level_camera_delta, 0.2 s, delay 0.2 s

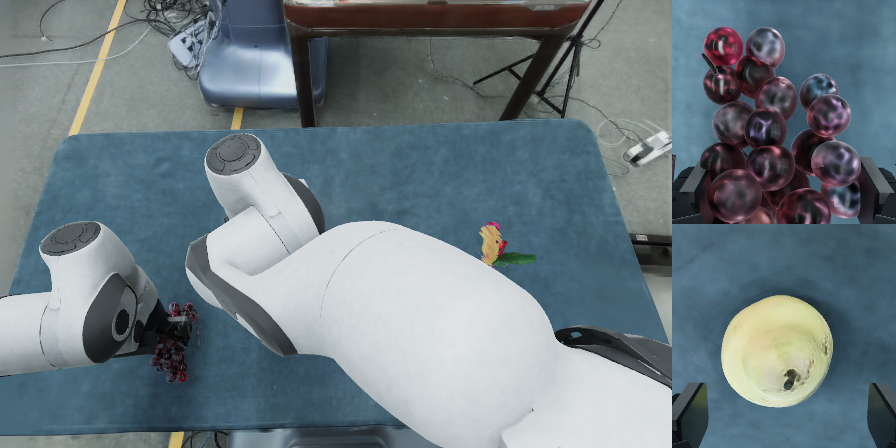R -128 718 265, 0 100 -1, 30 -1 -95, 70. L -333 765 90, 2 96 -28, -99 -1 -11, 55. Camera 851, -1 91 40, 100 1 0

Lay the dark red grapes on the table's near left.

R493510504501502499501 L425506476502499499483
